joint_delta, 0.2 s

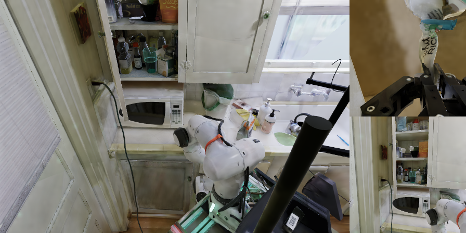R joints -14 96 -6 -107 -147 137 112, 167 -189 -427, 11 -50 -86, -41 76 -50, 12. Camera -235 494 940, 60 -51 -62, -65 -76 0

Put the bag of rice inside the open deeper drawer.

R499501500500500498501493
